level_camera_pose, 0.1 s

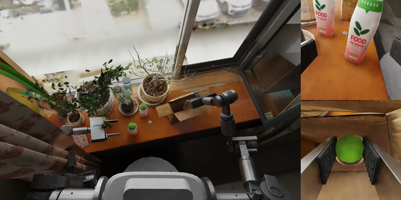R 289 1074 497, -17 88 43, 93 0 36, 30. L -220 1189 342, 93 32 20, 27 -19 -95, 94. Camera 1309, 1 91 42, 100 -1 0
R572769374483588543593500536030 L445797335593532520527481405094

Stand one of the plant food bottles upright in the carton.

R573770375483589543593500536000 L446798335594528519524483404094
